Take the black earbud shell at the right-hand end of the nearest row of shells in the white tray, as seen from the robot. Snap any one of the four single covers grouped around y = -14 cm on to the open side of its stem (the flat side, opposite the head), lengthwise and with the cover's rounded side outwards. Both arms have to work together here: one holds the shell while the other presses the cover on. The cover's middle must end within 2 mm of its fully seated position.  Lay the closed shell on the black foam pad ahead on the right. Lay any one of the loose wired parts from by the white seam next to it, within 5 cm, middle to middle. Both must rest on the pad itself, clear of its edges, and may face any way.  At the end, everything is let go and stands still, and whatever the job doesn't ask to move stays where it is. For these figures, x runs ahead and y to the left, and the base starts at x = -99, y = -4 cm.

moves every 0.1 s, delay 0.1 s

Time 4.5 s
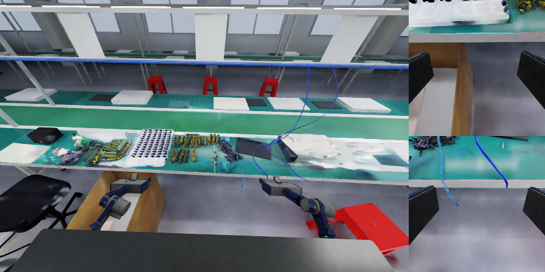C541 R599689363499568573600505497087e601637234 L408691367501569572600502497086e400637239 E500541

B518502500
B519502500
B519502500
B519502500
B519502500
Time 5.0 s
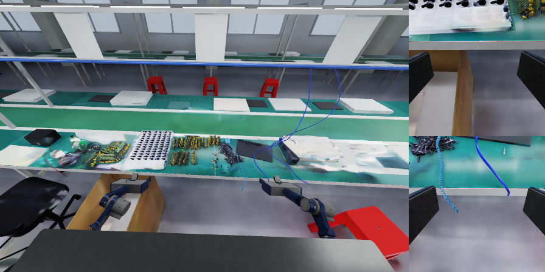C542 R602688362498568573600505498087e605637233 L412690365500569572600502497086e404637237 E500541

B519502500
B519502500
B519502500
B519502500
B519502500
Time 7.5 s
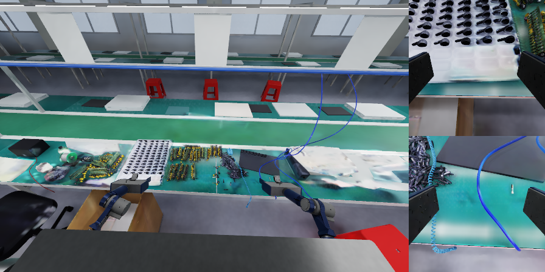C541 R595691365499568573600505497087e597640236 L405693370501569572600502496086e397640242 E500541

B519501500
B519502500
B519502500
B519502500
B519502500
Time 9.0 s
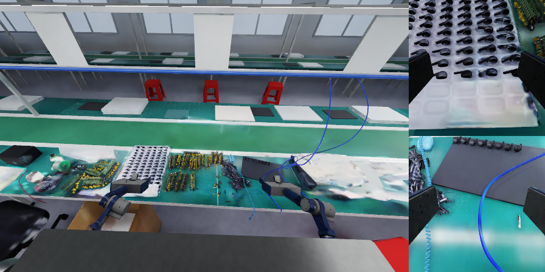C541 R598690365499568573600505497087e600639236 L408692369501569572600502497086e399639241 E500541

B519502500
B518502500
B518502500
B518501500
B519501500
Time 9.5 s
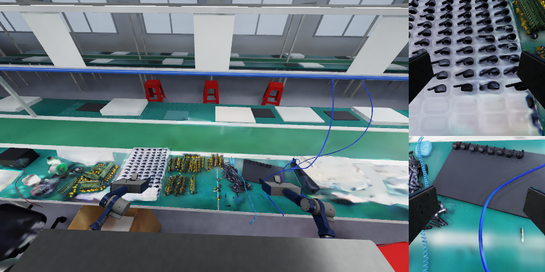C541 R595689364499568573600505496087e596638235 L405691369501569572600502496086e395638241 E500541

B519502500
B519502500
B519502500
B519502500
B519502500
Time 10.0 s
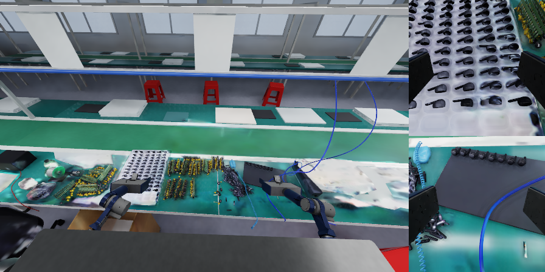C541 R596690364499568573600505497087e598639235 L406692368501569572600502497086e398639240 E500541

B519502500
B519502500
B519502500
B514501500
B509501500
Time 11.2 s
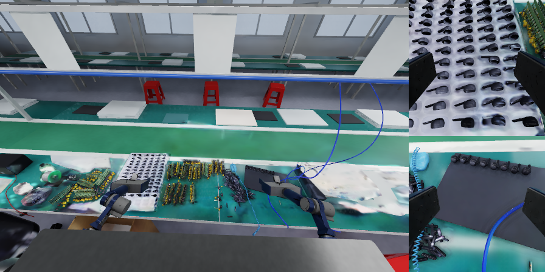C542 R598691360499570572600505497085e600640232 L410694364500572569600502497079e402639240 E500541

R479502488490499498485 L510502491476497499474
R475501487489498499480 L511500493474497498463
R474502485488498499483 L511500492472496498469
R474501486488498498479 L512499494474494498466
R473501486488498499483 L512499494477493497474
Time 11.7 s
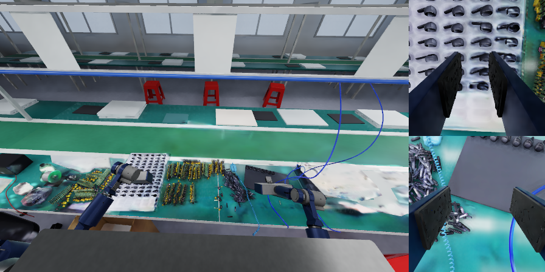C542 R586692353498583556600502500054e592640238 L415695359498596529600501504014e406635265 E500541

R473501486488498499479 L512499495486483496500
R474502486488498498483 L511500497495474498500
R474502487489498499479 L511503495497472498500
R474503486488498499482 L510503494497472497500
R474505486490498499492 L511502495497472498500
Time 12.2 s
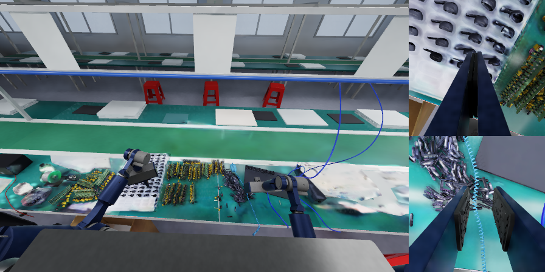C542 R572693346498593536600501503020e582637248 L420696355497600509590499544000e417629278 E500541

R474506487492498499500 L511503495496472498500
R475508486492499499500 L511503495497473497500
R475509487493499499500 L511503494497473497500
R475510487493498499500 L511504492497472498500
R475510486492498499500 L511504492498472499500
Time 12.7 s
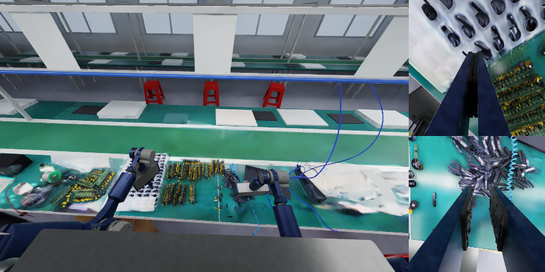C542 R558697339499598521600500506016e574634254 L426698352499600501554499584000e427626279 E500541

R475509487492499499500 L512505490499472499500
R474509487493499499500 L512506488500472500500
R476509487493499499500 L512507486500473500500
R477509488493499500500 L511507486500474500500
R481507491495499500500 L509506488500479500500
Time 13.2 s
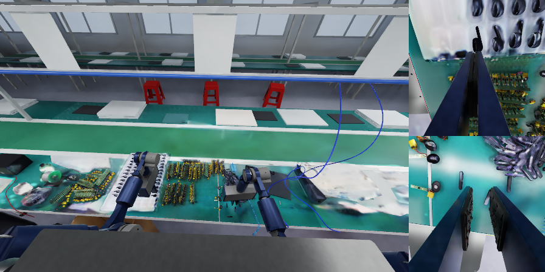C542 R544703332500600507600500508016e566630258 L431701346499600500502500600000e437625275 E500541

R484506491496499499500 L507505490500483500500
R490504495497499499500 L505503494500489500500
R494502497 L503501497500494500500
R497501499 L501501499
hold
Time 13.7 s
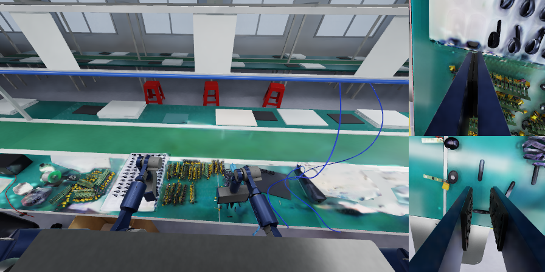C542 R538705329500600501599499510016e563627261 L434702342499600500479500598000e442625271 E500541

hold
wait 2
R500501501 L499502500
R500501501499501500500 L498504500
R500503502 L495508500
R500504504500501500500 L493511501
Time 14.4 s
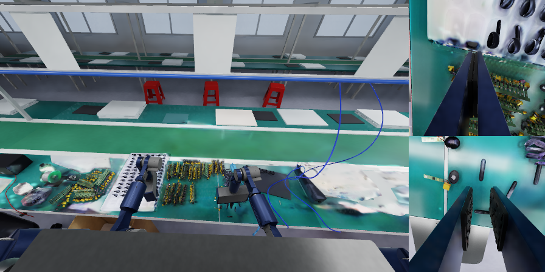C542 R538706329500600500600500510016e562627261 L434703343499600501479499598000e442625271 E500541

R500505504500502500500 L492512501
R500505504 L492513502500501499500
R500505504500502501500 L492512503
R500505505 L493511502
R500506505499502500500 L495506505
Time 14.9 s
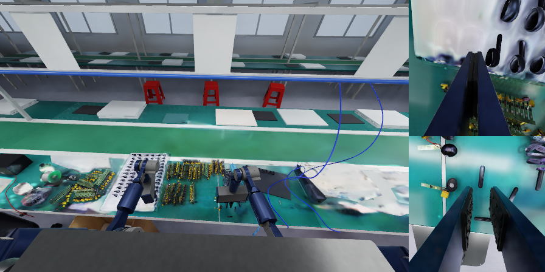C541 R533706337500600501600500507016e557624270 L425708349500600500479500598000e433624279 E500541

R500505504 L497502507
R500505504500502500500 L498500507
R499505504 L499500506
R499505504500502500500 L499500506
R500505505 L499500505
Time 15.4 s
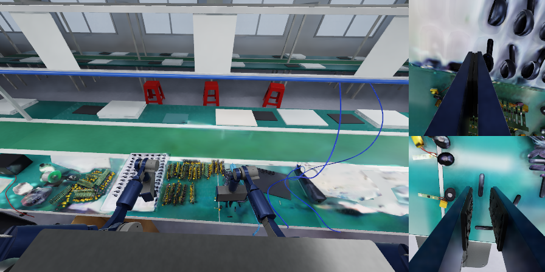C541 R533708339500600500600500504016e557622272 L423709352500600500479500598000e431623282 E500541

R500505505500502500500 L498500505
R500505504 L498500505
R500505504499502500500 L499498504
R500505504 L500496502
R500504503500501500500 L500496501
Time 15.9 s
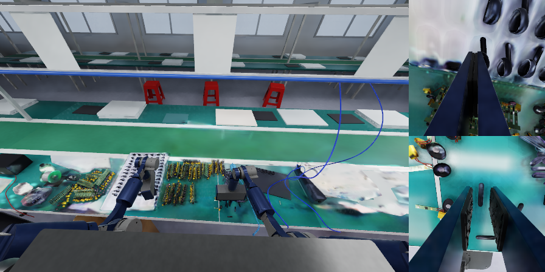C541 R533711341500600500600500500016e557621275 L423708354500600500479500598000e430622284 E500541

R500503503 L499496500
R500502502 L499497500
R500502501500501500500
L500500500500500500522
L500500500500500500522
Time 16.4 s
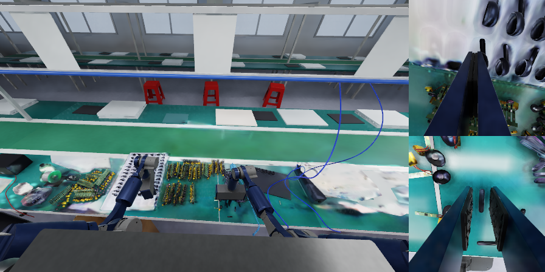C541 R532712342500600500600500499016e557620277 L422707355500600500479500598007e430622284 E500541

L500500500500500500508
hold
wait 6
R500500501 L501501501
R500501501 L501502501500498500500
R501502501 L502504503500495500500
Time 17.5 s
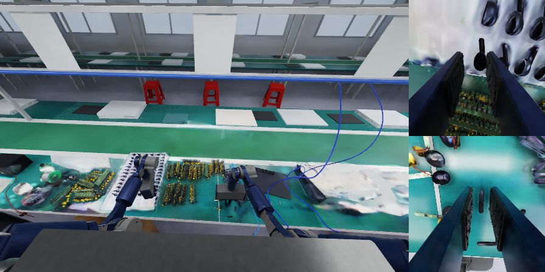C541 R533712343500600500600500499016e557620277 L423707355500600500478500598021e430621284 E500541

R501503501500501499500 L502506504500494501500
R500503501 L502506504500495501500
R499503501 L502507504500495500500
R500503500 L501506502500497500500
R500502500 L501505501
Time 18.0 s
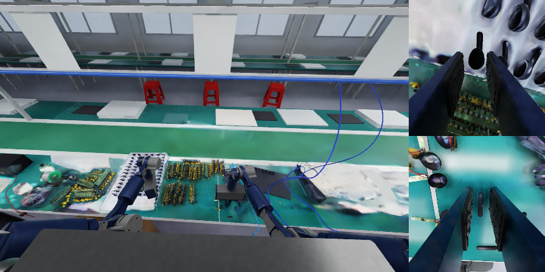C541 R533714343501600500600499498016e557619278 L424710356500600500469500595021e430620286 E500541

R500502500 L500504500
R500502500 L500503500
L500502500
L500501501
hold
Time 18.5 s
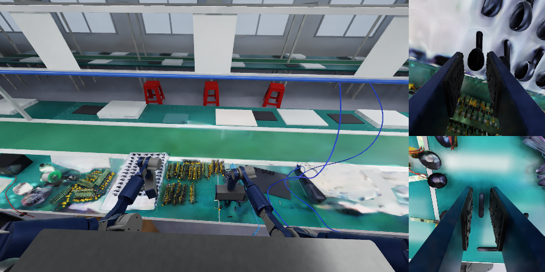C541 R533714343500600500600500498016e557619278 L424711357499600500469500595021e430620287 E500541

hold
hold
hold
R500501500500500500490 L500501500500500500487
R500501500500500500490 L500501500500500500487
hold
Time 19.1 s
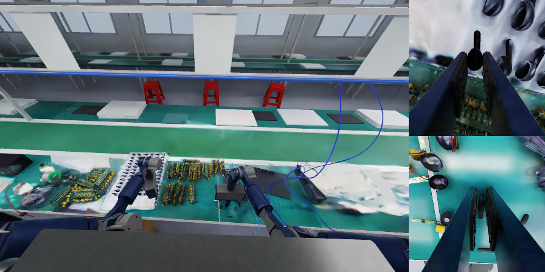C541 R532714343500600500600500498007e557619278 L424711357499600500469500595014e430620287 E500541

hold
hold
L500500500500500500505
R500500500500500500507
hold
hold
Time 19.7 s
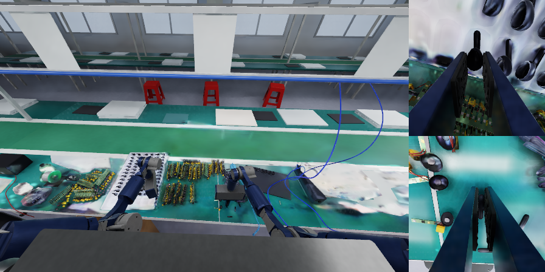C541 R532714343500600500600500498005e557619278 L424711357499600500469499595014e430620286 E500541

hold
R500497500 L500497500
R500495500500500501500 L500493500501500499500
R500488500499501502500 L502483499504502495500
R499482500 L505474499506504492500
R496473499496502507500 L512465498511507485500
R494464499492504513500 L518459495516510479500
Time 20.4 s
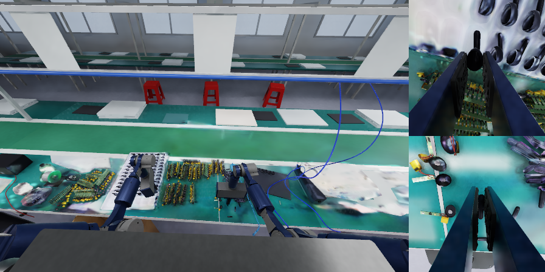C541 R532708343497600498600503496005e557619278 L425702357510599508474495596014e432622281 E500541

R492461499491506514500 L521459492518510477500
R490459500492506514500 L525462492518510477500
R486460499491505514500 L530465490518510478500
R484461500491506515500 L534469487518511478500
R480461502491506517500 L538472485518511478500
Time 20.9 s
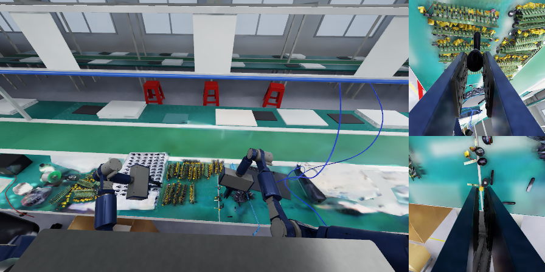C541 R527687343469594484595528483004e558616284 L439681353554578532487471595014e434627268 E500541

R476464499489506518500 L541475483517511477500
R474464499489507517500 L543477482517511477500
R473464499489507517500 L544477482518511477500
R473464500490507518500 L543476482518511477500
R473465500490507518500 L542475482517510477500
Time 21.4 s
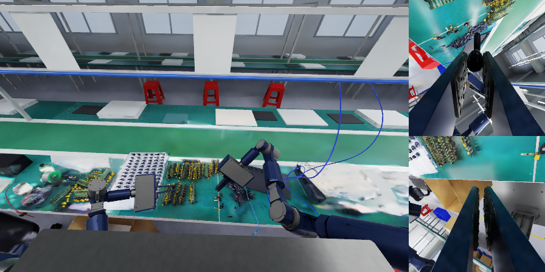C541 R513667342438574474577552464004e557609291 L462667343587534535488446583014e433630258 E500541

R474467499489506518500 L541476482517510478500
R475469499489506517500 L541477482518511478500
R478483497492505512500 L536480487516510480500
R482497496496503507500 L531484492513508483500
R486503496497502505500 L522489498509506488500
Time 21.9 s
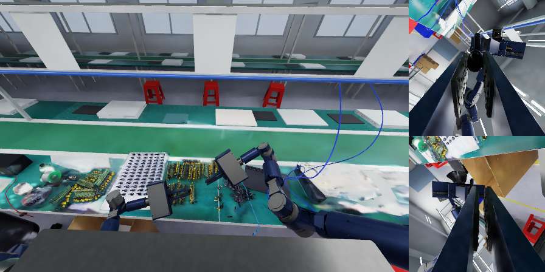C541 R500653342417548472555565448004e556606294 L483656334597487520477430568014e429631260 E500541

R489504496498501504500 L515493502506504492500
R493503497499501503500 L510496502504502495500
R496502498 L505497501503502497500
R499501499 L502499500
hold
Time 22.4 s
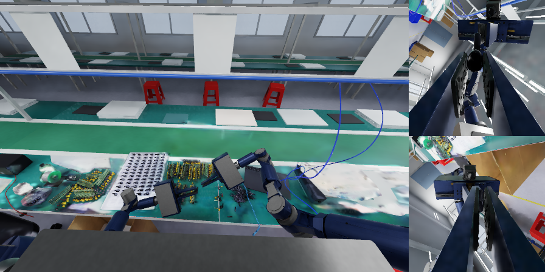C541 R496654340414543472551566444004e555607293 L490653334596474513472428563014e425630268 E500541

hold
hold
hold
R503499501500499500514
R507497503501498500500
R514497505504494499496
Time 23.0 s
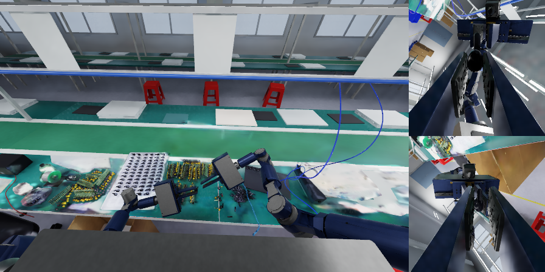C541 R496654340414543471551566445015e556606294 L490653334596474512472427563014e425630269 E500541

R520497506507491498493
R520507503512485496500
R518518501516479495500
R517521499516478495507
R519522501517478494507
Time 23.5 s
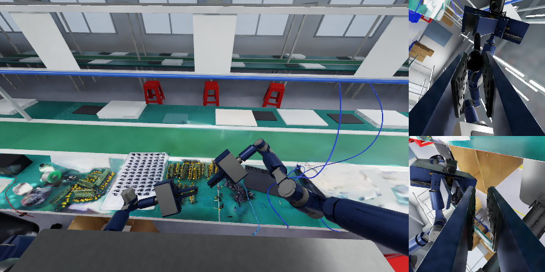C541 R505658341427555459566571477013e566599304 L490653334596474512472427563014e425630269 E500541

R518522501517478494508
R517522500517478495506
R517522502517478495506
R517525500517478494505 L501502500
R516523500517478494507
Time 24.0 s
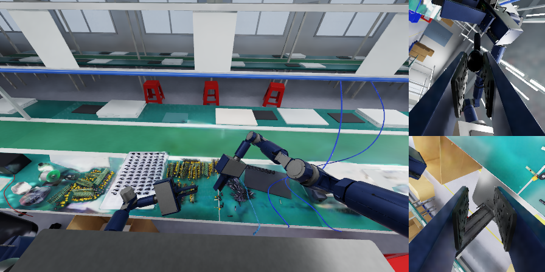C541 R519669337454576455573562530025e573588306 L493652329596473512472427562014e430631263 E500541

R515524499517478495506 L500497500
R514526498517477495506 L499497500
R514526499517477494505
R513529499517478494500
R512530499516478495500
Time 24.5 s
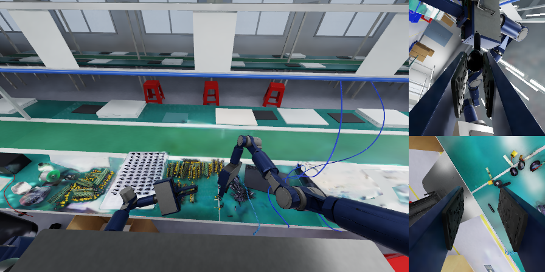C541 R527682337481593469555536575034e567604295 L493651329596474512472427562014e431631263 E500541

R510533499517478495500
R508535500517478495500
R507533499514480495500
R506530500513483496500
R504523499508490498500
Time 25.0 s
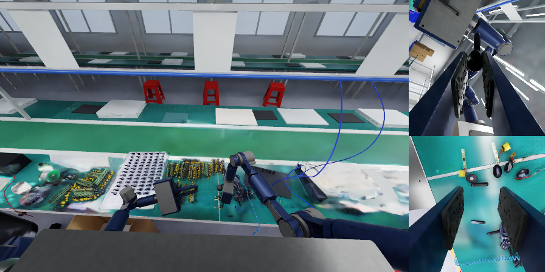C541 R531699338498600495521506598034e569618281 L493651329596474512472427562014e431631263 E500541

R502517498503496499500
R500510500
R500506500
R500502500
hold
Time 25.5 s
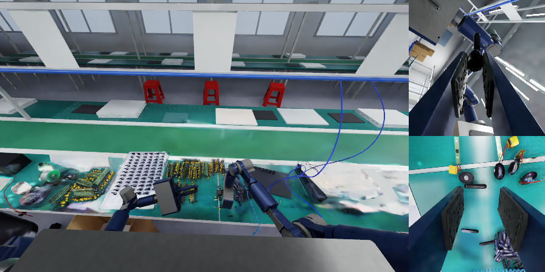C541 R532705338500600500514500599034e571621277 L493651329596474512472427562014e431631263 E500541

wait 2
R500502500
R501504499
R501507497500500500508
R500510496501500500508
R500510496
R501509497
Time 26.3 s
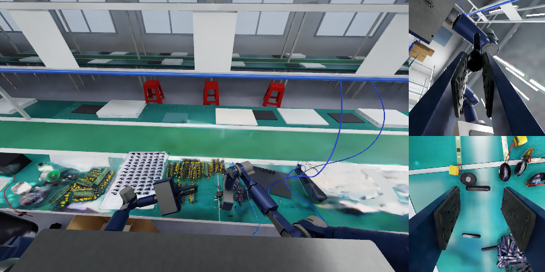C541 R532708336499600501514499599041e571622276 L493651329596474512472427562014e431631263 E500541

R501508499
R500507500
R500505500
R500504500
R500503500
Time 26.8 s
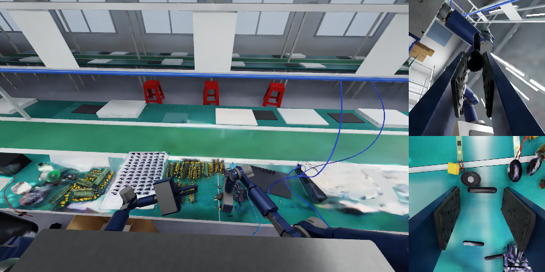C541 R533712336500600501514499599041e571623276 L493651329596474512472427562014e431631263 E500541

hold
hold
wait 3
R499501500
R498501500
R498500501500500499495
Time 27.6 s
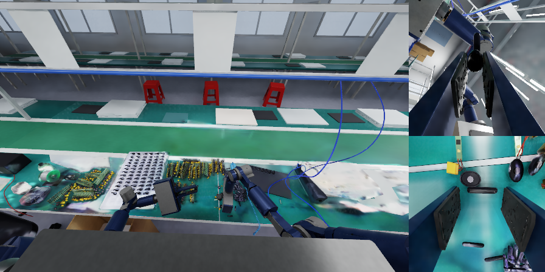C541 R533713336500600501513499599041e571622276 L493651329596474512472427562014e431631263 E500541

R497500501500500500495
R498500501500501500484
R500500501500501500485
R500500501500500500493
hold
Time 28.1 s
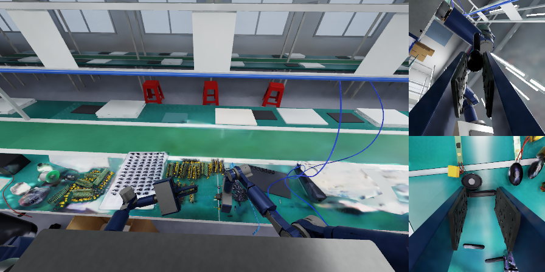C541 R531713336500600501514499599027e570622277 L493651329596474512472427562014e431631263 E500541

hold
hold
R500501499500500500507
R500500500
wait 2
R501501499
R502501499
R505500500
R507500500
R508500500
R508500499
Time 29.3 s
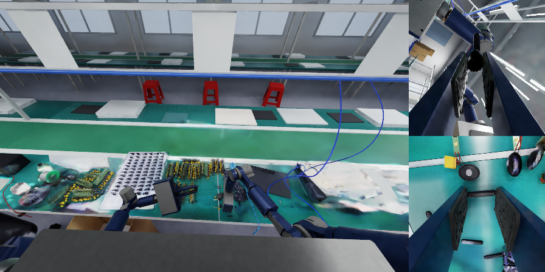C541 R534713336500600501514499599027e571622276 L493651329596474512472427562014e431631263 E500541

R508501499
R508501500
R506500500
R505500499
R503500499
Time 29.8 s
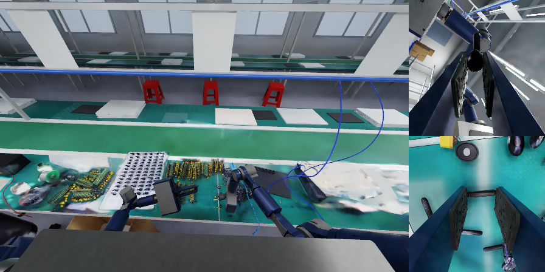C541 R537713336500600501514499599027e574624275 L493651329596474512472427562014e431631263 E500541

R502500500
R501500500500500500514
R501501500500500500512
hold
hold
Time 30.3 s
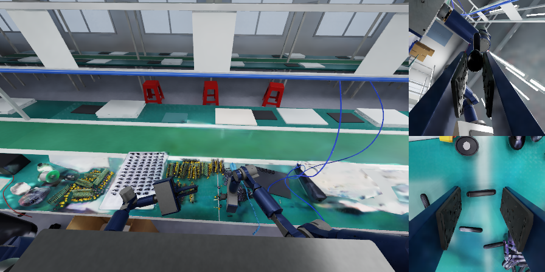C541 R538713336500600501514499599039e575624275 L493651329596474512472427562014e431631263 E500541

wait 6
R499498500
R500495500500501500500
R500493500500507500500
R499493500500512500500
R499494502500520500491
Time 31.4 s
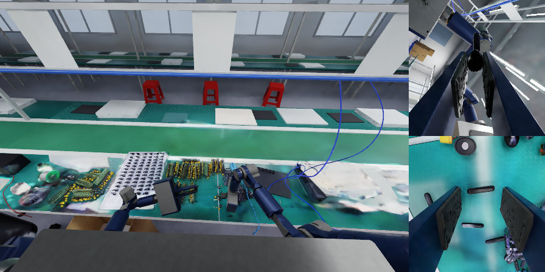C541 R538711336500600501521499598039e574625274 L493651329596474512472427562014e431631263 E500541

R498496502500528500491
R498498502500530500491
R498499502500529500493
R498499502500529500492
R498499502500529500493
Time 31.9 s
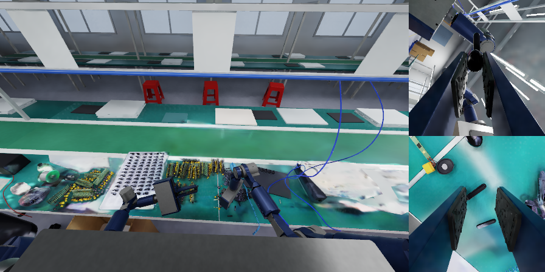C541 R538709337501600500568499574027e569624273 L493651329596474512472427562014e431631263 E500541

R498500503501529500494
R498501502500529500495
R498501502500529501494
R498501503500529501494
R498502501500527500494
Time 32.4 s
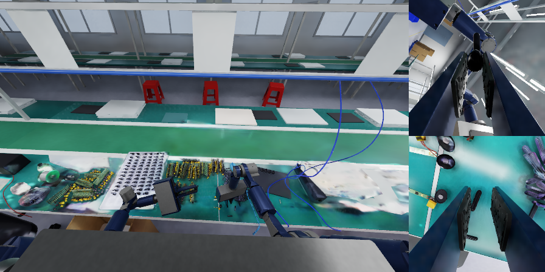C541 R537709338500600501597500525019e563622272 L493651329596474512472427562014e431631263 E500541

R498502502500525500495
R499503501500513500500
R499504500
R500503500
R500501501
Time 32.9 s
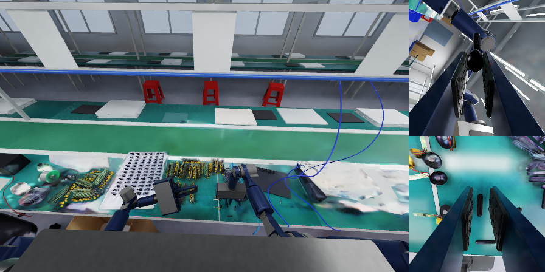C541 R537710339500600501600500498015e560621271 L493651329596474512472427562014e431631263 E500541

R500501500
hold
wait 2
R500501501
R500502503
R500503505500501500500
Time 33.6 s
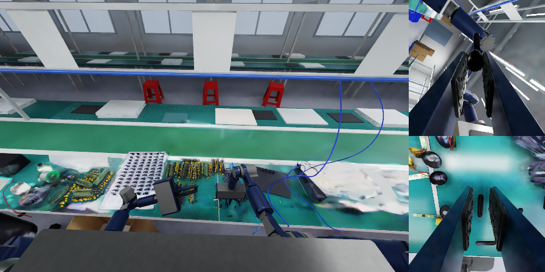C541 R536711339500600500600500498015e560621272 L493651329596474512472427562014e431631263 E500541

R500504506
R500504504
R500504501
R500504500
R500504501
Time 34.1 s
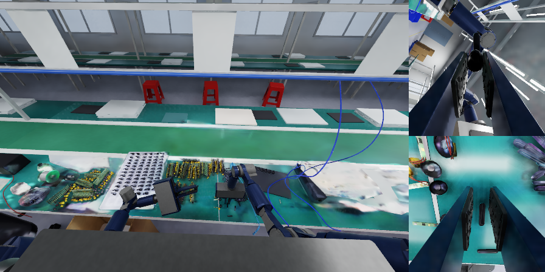C541 R536713340500600500600500497015e560620274 L493651329596474512472427562014e431631263 E500541

R500502501
R500501500
hold
hold
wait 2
R500501501500501500491
